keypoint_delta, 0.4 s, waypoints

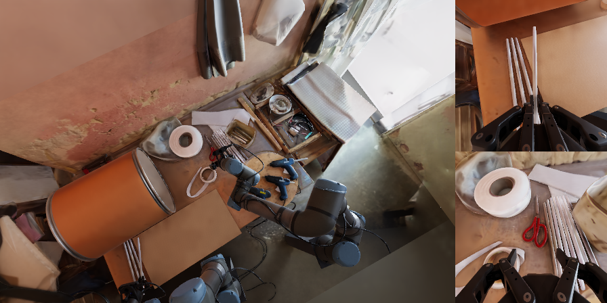R -47 1330 352, -27 89 37, 86 6 50, 88. L -454 1345 -303, -9 91 41, 98 0 22, 11. Camera 1400, 0 96 29, 100 0 0

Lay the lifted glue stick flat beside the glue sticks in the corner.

R489511505500494521512499498 L436515475474499496496499494
